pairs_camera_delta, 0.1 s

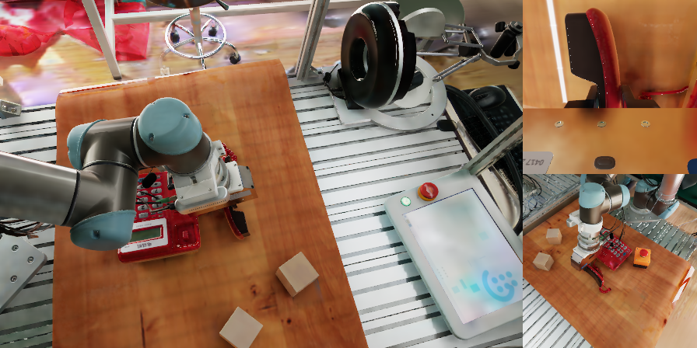R -74 72 843, 14 39 91, -96 27 3, 22. Camera 817, 8 -45 -89

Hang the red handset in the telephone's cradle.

position x=+8 y=-11 z=-19 rotation rx=-2.1 ry=-12.8 rz=+10.5 grip=-22
